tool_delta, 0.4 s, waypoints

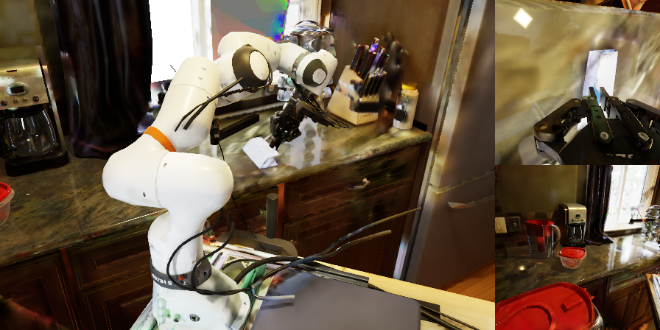R 91 664 1313, -51 83 -24, -77 -56 -31, 10. Camera 708, 0 49 87, 100 0 0

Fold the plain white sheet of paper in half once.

R497495486498500498558
